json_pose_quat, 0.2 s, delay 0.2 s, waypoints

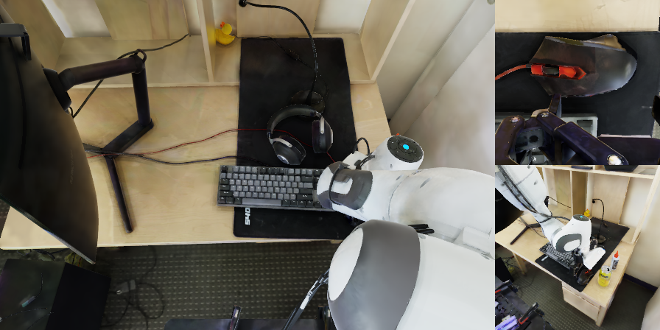R 469 -212 57, -1 0 -100, -100 5 1, 89. Camera 167 87 936, 45 0 -89, 0 -100 0
{"arm": {"position": [0.469, -0.212, 0.057], "rotation": [0.002, 0.691, -0.723, -0.004], "gripper": 0.089}}

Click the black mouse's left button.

{"arm": {"position": [0.472, -0.215, 0.035], "rotation": [-0.002, 0.690, -0.724, -0.002]}}
